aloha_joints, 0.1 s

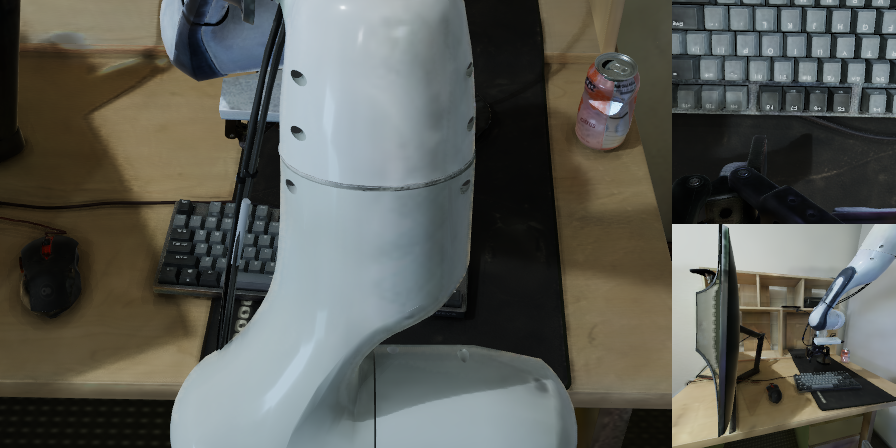R joints 2 19 8 -127 -5 145 16, 540 98 108, -1 -1 -100, 6 100 -1, 88. Camera -409 3 985, 70 4 -71, 5 -100 0
[0.038, 0.328, 0.140, -2.214, -0.083, 2.539, 0.279, 1.00]

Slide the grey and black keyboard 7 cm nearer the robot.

[0.009, 0.418, 0.127, -2.157, -0.084, 2.580, 0.226, 0.99]
